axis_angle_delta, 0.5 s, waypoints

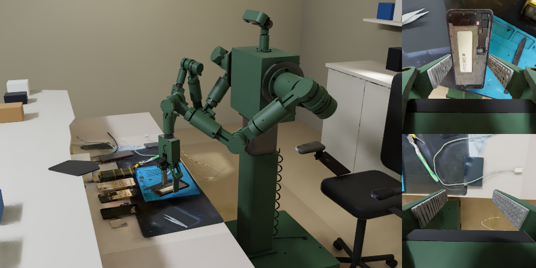R 315 -440 113, 29 0 -96, -1 -100 -1, 85. L 483 166 62, 0 0 -100, 31 -95 0, 70. Camera 901 1677 860, -32 -88 -34, -94 34 0

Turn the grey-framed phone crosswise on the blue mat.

left position: -3.7 -4.3 -0.6; rotation: -0.01 -0.03 1.00 32.9; gripper: 5.9
